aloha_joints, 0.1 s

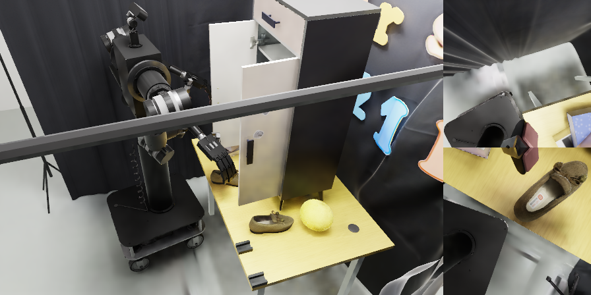R joints 97 -117 -109 -57 93 -93 -72, 363 -291 165, 83 -9 -55, -45 -68 -58, 117, tips -37 85 167, 68 211 227, 65 238 202, 64 257 170. L joints 75 114 51 105 -29 -78 -109, 460 292 269, -13 -81 -57, -72 -32 62, 117, tips -34 -92 163, 55 -219 212, 49 -245 186, 47 -261 153. Torso joints 54. Base. Camera -316 -1675 1475, 36 70 -62, 89 -45 0
[1.315, 1.994, 0.892, 1.833, -0.506, -1.361, -1.898, 0.96, -0.034, -0.092, 0.163, 0.055, -0.219, 0.212, 0.049, -0.245, 0.186, 0.047, -0.261, 0.153, 1.698, -2.036, -1.905, -1.000, 1.625, -1.631, -1.260, 1.00, -0.037, 0.085, 0.167, 0.068, 0.211, 0.227, 0.065, 0.238, 0.202, 0.064, 0.257, 0.170, 0.054, 0.000, 0.000, 0.000]

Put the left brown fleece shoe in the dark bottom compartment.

[1.315, 1.994, 0.892, 1.833, -0.506, -1.361, -1.898, 0.96, -0.034, -0.092, 0.163, 0.056, -0.219, 0.212, 0.050, -0.245, 0.186, 0.047, -0.262, 0.153, 1.698, -2.037, -1.905, -1.000, 1.625, -1.631, -1.260, 1.00, -0.037, 0.085, 0.167, 0.068, 0.211, 0.227, 0.065, 0.238, 0.202, 0.063, 0.257, 0.170, 0.054, 0.004, 0.002, 0.002]
